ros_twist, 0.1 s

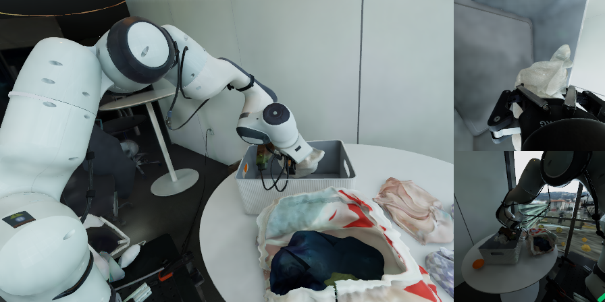R 718 218 125, 49 41 -77, 59 50 64, 87. Camera 188 -392 556, 36 85 -40, 87 -46 -20

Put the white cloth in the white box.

twist: {linear: {x: -0.003, y: 0.005, z: -0.002}, angular: {x: 0.00, y: 0.00, z: 0.00}}
gripper: {position: 0.088}
